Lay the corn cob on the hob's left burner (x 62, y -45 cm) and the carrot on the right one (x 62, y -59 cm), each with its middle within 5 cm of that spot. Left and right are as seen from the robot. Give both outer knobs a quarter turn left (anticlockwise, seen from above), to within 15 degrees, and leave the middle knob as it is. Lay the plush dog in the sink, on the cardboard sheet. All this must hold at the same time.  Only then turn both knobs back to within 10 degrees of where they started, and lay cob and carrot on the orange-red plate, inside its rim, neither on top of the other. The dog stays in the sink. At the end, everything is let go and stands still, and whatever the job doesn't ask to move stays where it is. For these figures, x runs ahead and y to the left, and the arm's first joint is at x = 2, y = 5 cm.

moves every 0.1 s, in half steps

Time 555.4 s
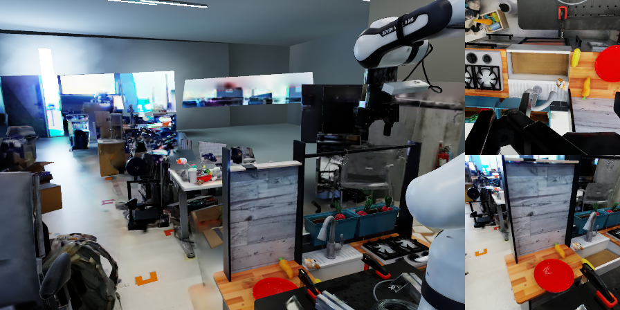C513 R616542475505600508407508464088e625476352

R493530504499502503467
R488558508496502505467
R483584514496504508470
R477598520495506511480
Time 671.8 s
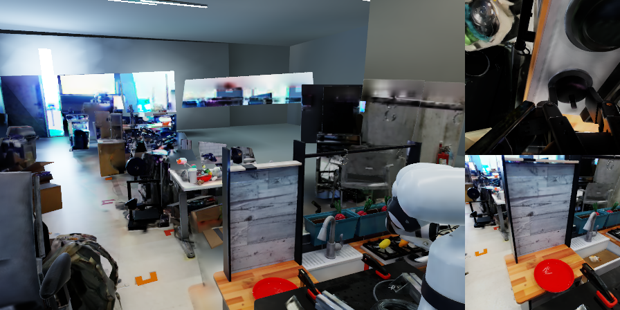C513 R729688551539588527448497586036e645582450

R498498494506540498490e495496503
R499498496509538499490e495496503
R499498496509536499490e495496503
R501498497509532499490e497496502
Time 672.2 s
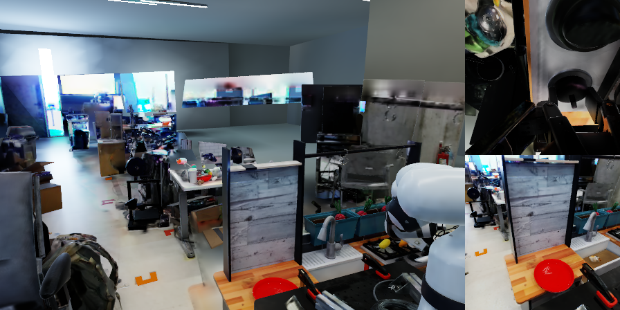C513 R729687551545586523464494593036e644582450

R501498497509528499490e497498502
R501498497509524499490e497498502
R501498497507520500490e498498501
R502498499504516499490e498498501
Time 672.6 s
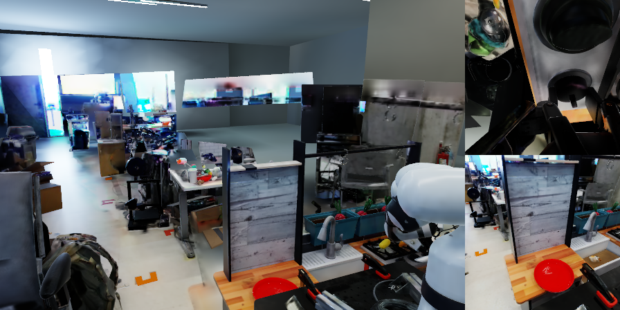C513 R729687551549585521474492596036e644582450

R502498499504510499490e498498501
R502498499503508501490
hold
hold
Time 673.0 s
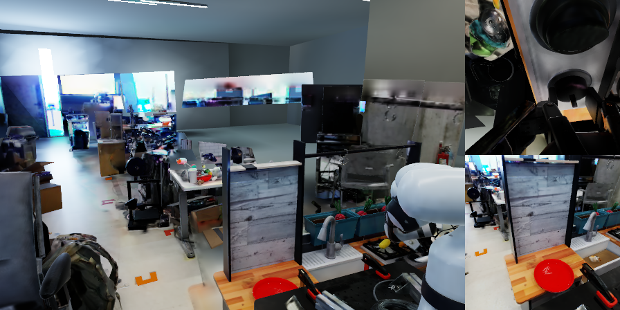C513 R729687551550584520476491597036e644582450

hold
R500498500501504502515
R500498500501504502515
R500498500501504502515
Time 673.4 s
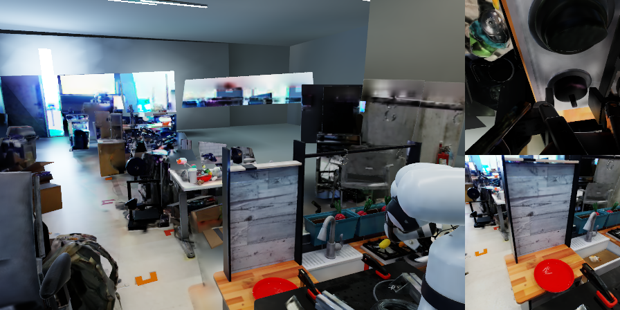C513 R729687551550584520477490597047e644582450

R502498499500502500509
hold
hold
hold
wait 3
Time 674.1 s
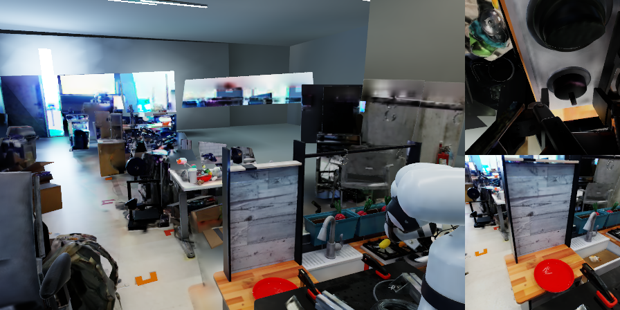C513 R730687551550584520478490597051e644582450

hold
R498502497
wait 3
Re498498501
R499500498498496501500e498498501
R499502498497492502500e500498500
R499500498495486503500e500498500
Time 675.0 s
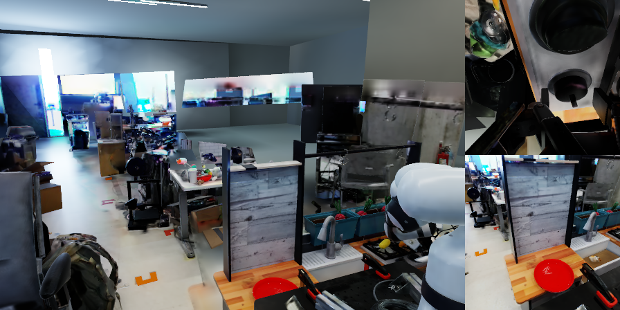C513 R729687551549585520476491597051e644582450

R500500500492480503500e503498501
R500500500491476504500e503498501
R500500500491472504500e503498501
R502500499491470504500e503498501
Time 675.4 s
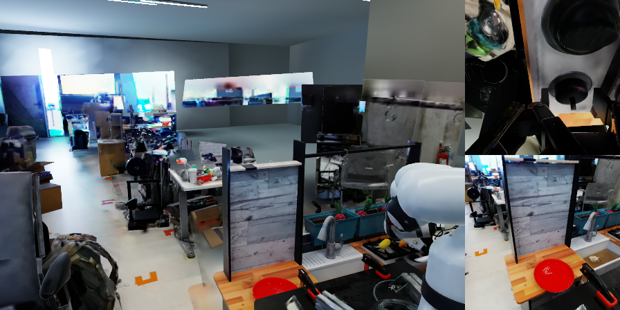C513 R729688551545587522465494594051e644582450

R503500501491466504500e504498499
R503500501492464503500e504498499
R503500501492462503500e504498499
R504498499494460502500e504498499
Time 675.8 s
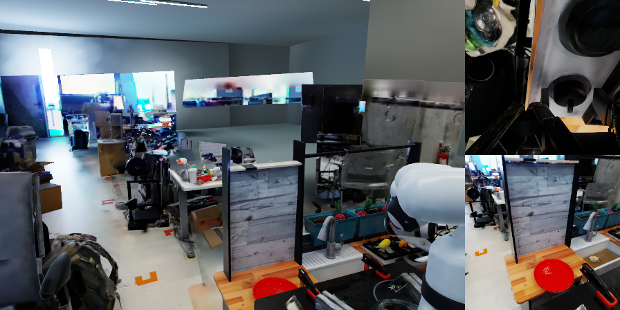C513 R728688551538589526449497586051e644582450

R506498501496460501500e504498499
R506498501496460501500e506498498
R506498501496460498500e506500498
R507496503498462497500e506500498
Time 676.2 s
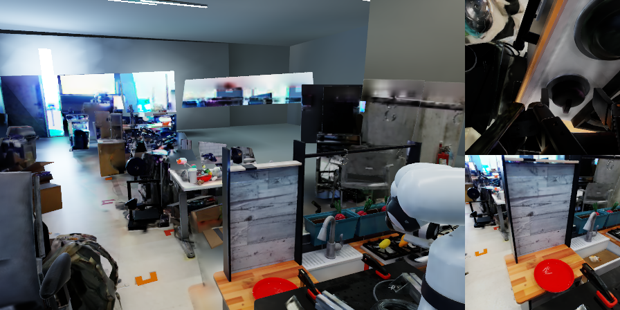C513 R728688552532589531433498574051e644582450

R508496502498464497500e506500498
R507496500499468496500e506500498
R507498500499472496500e506500498
R507498500501476497500e506500498
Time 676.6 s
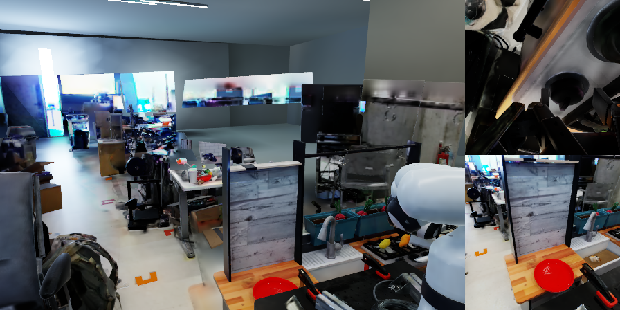C513 R728688552528589536422499563051e644581450

R507498500501482497500e506500498
R509498499501488497500e506500498
R509498499501492497500e506500498
R509498499
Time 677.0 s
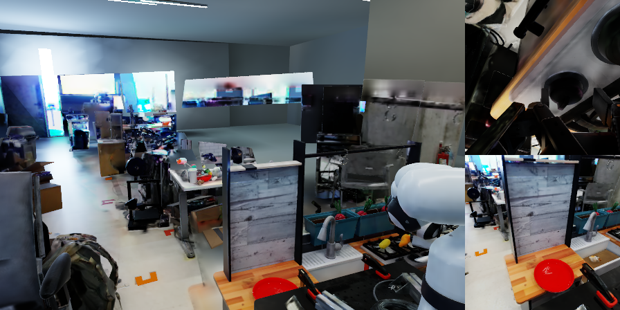C513 R728688552527589537418500558051e644581450

R508498497
R508498497
R508498497
R507498500
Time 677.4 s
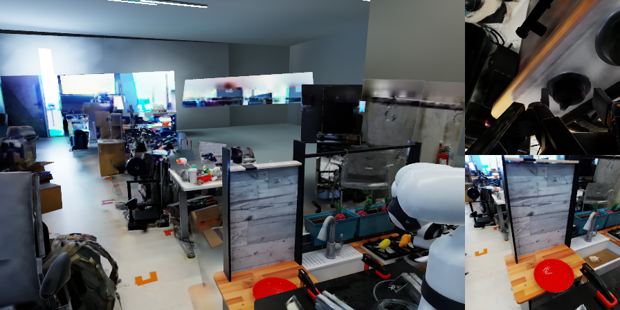C513 R728688552527589537418501557051e645581450

R506498501
R502496503
R502494506
R502494506
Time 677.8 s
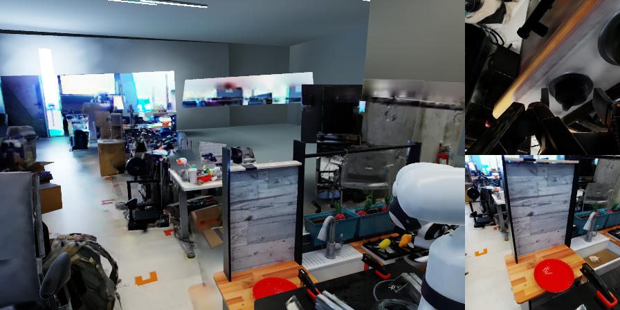C513 R729688552526589538418500557051e645581450

R501496504
hold
hold
hold
